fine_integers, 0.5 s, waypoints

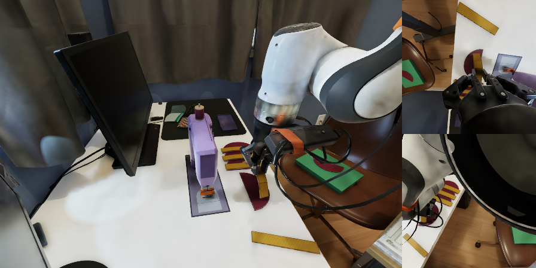R 337 379 99, 3 1 -100, 22 98 1, 25. Camera 98 691 460, 74 -39 -55, -48 -88 -2
33715,37928,9886,3416,30898,149,2512

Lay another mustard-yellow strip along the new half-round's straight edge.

34792,38493,4535,6028,30837,-46,1459
